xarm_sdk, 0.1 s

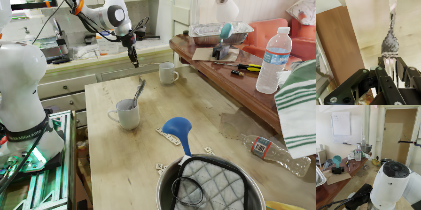R 454 393 86, 20 -8 -98, -29 -96 2, 25. Camera 254 -590 496, 25 78 -57, 94 -33 -5
arm.set_servo_cartesian([453.9, 392.8, 86.4, 178.7, -12.3, -16.4])
arm.set_gripper_position(242)

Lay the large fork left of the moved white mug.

arm.set_servo_cartesian([462.0, 394.6, 31.3, 179.9, -12.9, -14.7])
arm.set_gripper_position(0)
